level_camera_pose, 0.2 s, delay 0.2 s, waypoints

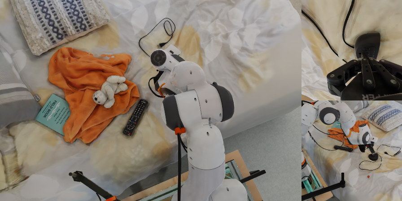R 100 1348 640, 20 92 32, -98 21 0, 0. Camera 1396, 0 95 31, 100 0 0
R525837410520592532402521500000

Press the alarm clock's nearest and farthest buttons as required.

R525840409520593532402521500000
